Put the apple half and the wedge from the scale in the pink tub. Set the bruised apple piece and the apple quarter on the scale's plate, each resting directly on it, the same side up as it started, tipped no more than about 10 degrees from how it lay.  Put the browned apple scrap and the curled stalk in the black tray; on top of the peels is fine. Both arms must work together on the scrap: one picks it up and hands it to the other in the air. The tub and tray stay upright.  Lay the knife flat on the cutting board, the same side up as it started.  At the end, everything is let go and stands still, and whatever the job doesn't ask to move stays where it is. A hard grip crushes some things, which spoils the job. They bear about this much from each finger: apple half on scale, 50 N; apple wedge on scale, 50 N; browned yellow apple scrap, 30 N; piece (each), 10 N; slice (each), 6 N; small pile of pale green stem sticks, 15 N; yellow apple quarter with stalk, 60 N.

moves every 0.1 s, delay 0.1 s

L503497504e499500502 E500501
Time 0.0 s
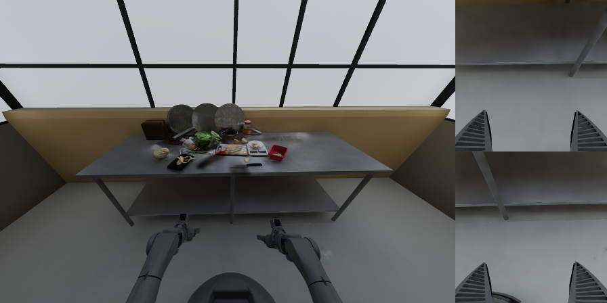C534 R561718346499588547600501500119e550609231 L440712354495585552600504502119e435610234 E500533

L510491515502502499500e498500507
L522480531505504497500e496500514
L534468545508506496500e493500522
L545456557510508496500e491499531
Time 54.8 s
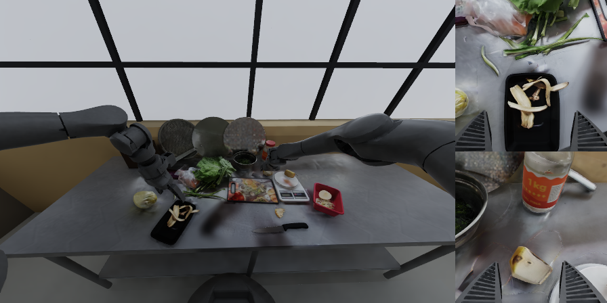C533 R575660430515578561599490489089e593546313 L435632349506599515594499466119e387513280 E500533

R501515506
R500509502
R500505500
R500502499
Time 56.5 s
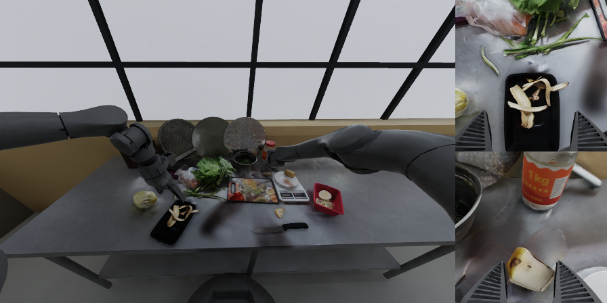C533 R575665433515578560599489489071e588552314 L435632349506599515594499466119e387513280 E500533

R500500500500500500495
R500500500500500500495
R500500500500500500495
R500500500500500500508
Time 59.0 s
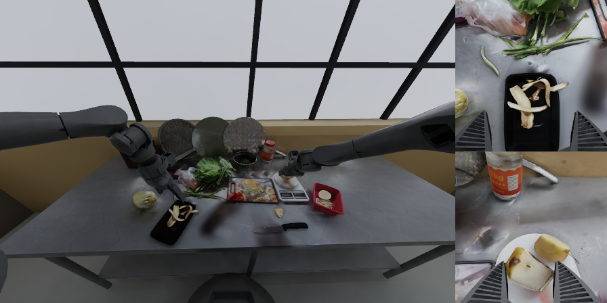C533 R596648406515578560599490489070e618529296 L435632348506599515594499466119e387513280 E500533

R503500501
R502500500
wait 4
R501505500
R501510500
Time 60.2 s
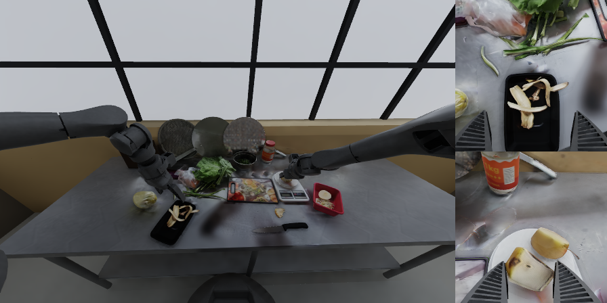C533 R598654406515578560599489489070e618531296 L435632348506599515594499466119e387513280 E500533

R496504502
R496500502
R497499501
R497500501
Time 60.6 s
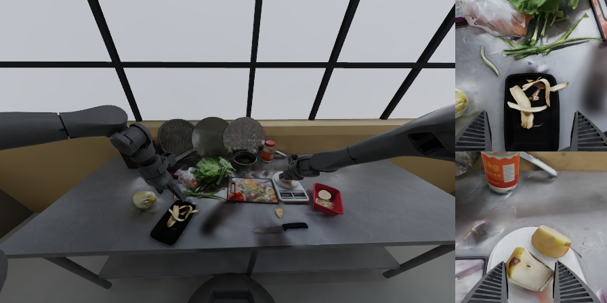C533 R598655406515578560599489489070e617533297 L435632349506599515594499466119e387513280 E500533

R497500502
R497499502
R497500501
R497500501
R497500501
R499500500
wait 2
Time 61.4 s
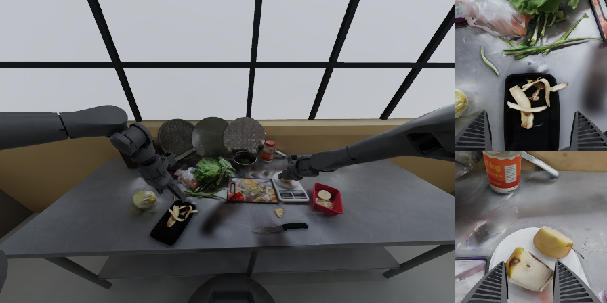C533 R597655406515578561599490489070e617533297 L435632349506599515594499466119e387513280 E500533

R500499500500500500514
R500499499500500500514
R499494496500500500509
R499489493
R499480487500498499500
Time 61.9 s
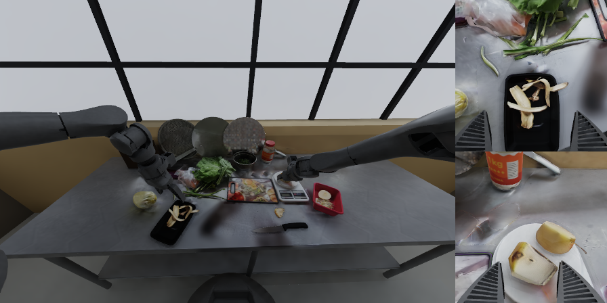C533 R596656404514579560599490490081e618532296 L435632349506599515594499466119e387513280 E500533

R497473482500495498500
R496477480498489497500
R495482482497483497500
R494487477495477497500e517489473
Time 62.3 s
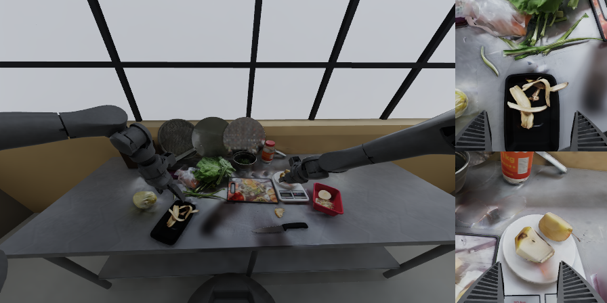C533 R594651394510581558599487502081e622526290 L435632349506599515594499466119e387513280 E500533

R493488471494474496500e518493469
R495492464493473495500
R494492464493471495500
R492488467493471495500e509492477
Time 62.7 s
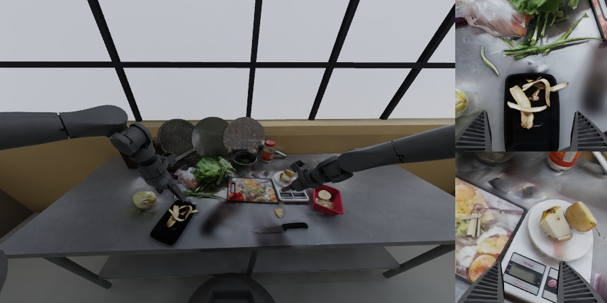C533 R591652379494587549590483541081e628523280 L435632349506599515594499466119e387513280 E500533

R492487468494471495500e508496479
R492491465493472496500
R492492465493471495500
R491490468494470495500e502491492
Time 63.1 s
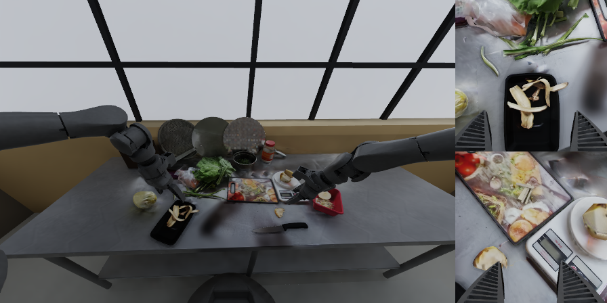C533 R587651361482593533563485576081e630519274 L435632349506599515594499466119e387513280 E500533

R490490468494469495500e502496492
R491493466493472495500
R490494467493473496500
R492495474495475496500e499497501
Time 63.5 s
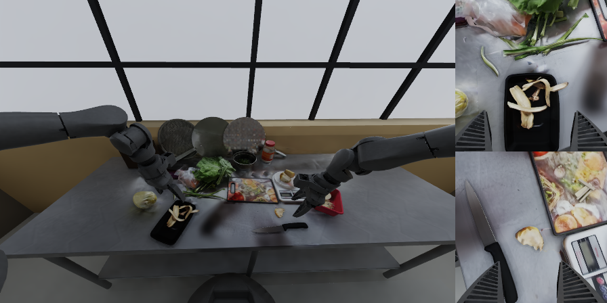C533 R584650345479597513525492597081e630516273 L435632349506599515594499466119e387513280 E500533

R494496479496479497500e501503500
R492501483496482498500
R492507483496483498500
R493522484497489498500e499518508
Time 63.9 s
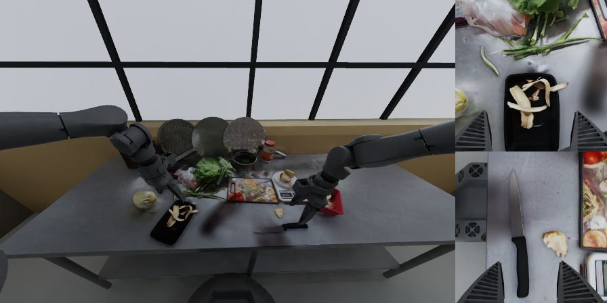C533 R582650337482598501495498600081e630516275 L435632349506599515594499466119e387513280 E500533

R492533487498496499500e503530504
R494533485
R497526489
R499513497e502514499
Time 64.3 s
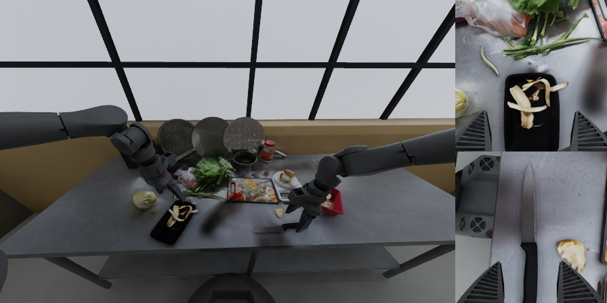C533 R579659333483598498489500599081e629523278 L435632349506599515594499466119e387513280 E500533

R501506499e502510496
R501503496
R501502498
hold
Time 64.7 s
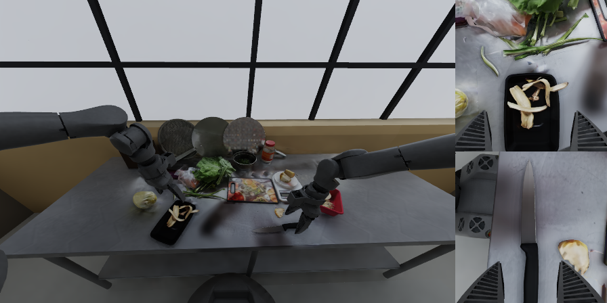C533 R579661333483598498489500599081e630526277 L435632349506599515594499466119e387513280 E500533

hold
hold
hold
R499505501500500500466
R497509503500500500466
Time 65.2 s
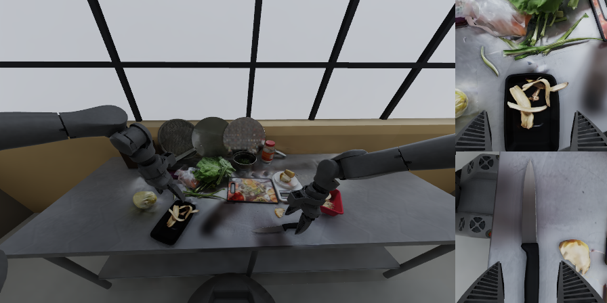C533 R579662333483599498489500599074e630526278 L435632349506599515594499466119e387513280 E500533

R496514502500500500483
R496517500500500500505e499516502
R496515498e500517500
R500515494
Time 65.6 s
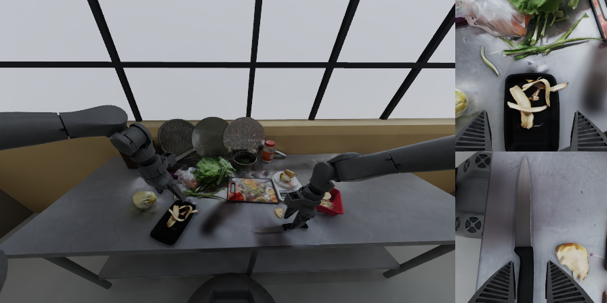C533 R577666335483599499488499599047e629529280 L435632349506599515594499466119e387513280 E500533

R500509496
R499503500
R499500502
R499500502
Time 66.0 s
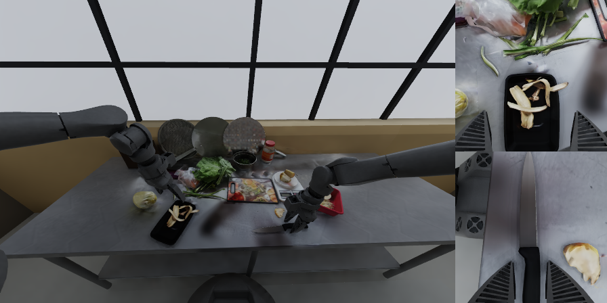C533 R578669333483599498489501599047e629532280 L435632349506599515594499466119e387513280 E500533

R499500502
R498500502
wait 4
R500500500500500500492
R500500500500500500492
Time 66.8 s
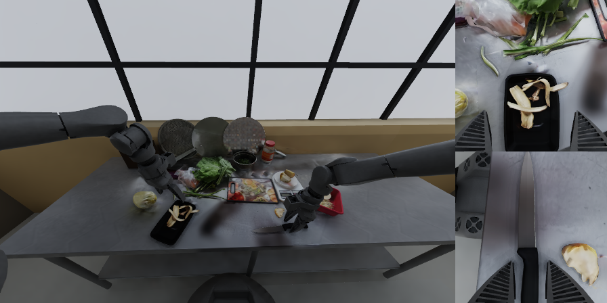C533 R577669334483599498489500599045e629532280 L435632349506599515594499466119e387513280 E500533

R500500500500500500484
R500500500500500500484
R500500500500500500484
R500500500500500500485
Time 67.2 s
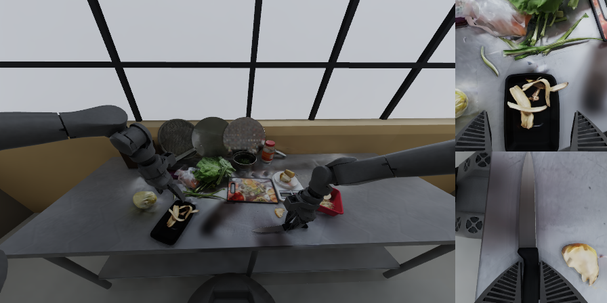C533 R577669334483599498489500599024e629532280 L435632349506599515594499466119e387513280 E500533

R500500500500500500492
R500500500500500500492
R500500500500500500492
hold
